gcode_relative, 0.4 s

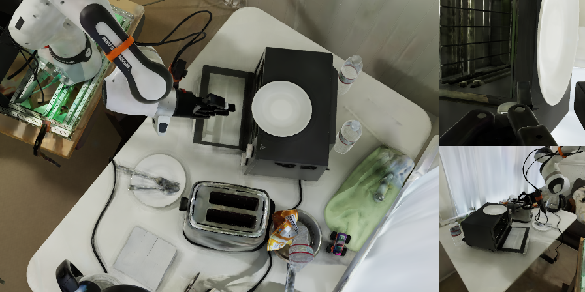R 550 -49 254, 80 40 -46, 43 16 89, 36. Camera 719 -508 1449, -12 28 -95, 92 38 0

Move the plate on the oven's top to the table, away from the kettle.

G91 G1 X7.3 Y9.3 Z3.1 A0.4 B-1.2 C0.9 S35.9
